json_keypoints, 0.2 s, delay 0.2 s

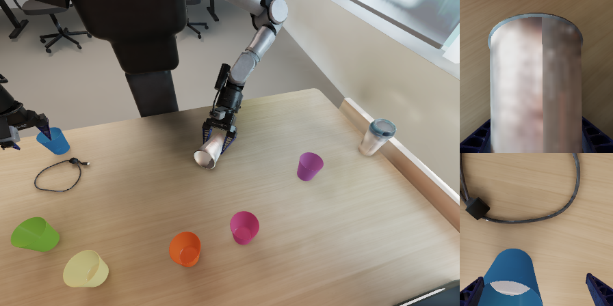R 216 -411 108, 0 0 -100, 22 -97 0, 88. L 332 164 32, 62 -52 -59, -65 -76 -1, 68. Camera 852 62 645, -61 20 -77, 28 96 2
{"right": {"points": [216.2, -410.6, 228.0, 203.5, -358.4, 107.9, 227.7, -463.5, 108.1]}, "left": {"points": [257.0, 225.9, 101.8, 303.2, 129.9, 31.2, 360.2, 197.3, 32.1]}}

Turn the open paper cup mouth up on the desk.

{"right": {"points": [275.7, -427.6, 213.6, 263.9, -379.2, 93.6, 287.2, -475.7, 93.5]}, "left": {"points": [257.9, 226.0, 97.0, 294.5, 117.9, 27.3, 370.5, 207.9, 27.4]}}
